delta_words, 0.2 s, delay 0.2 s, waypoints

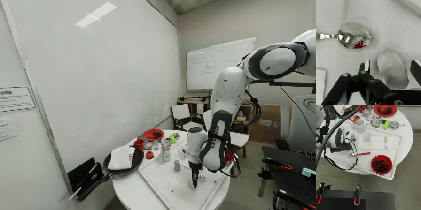R 181 613 509, 1 100 0, -36 1 -93, 62. Camera 654, -2 24 97, 100 7 0

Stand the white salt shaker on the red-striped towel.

R left 1 near 2 tipleft 1 close 41
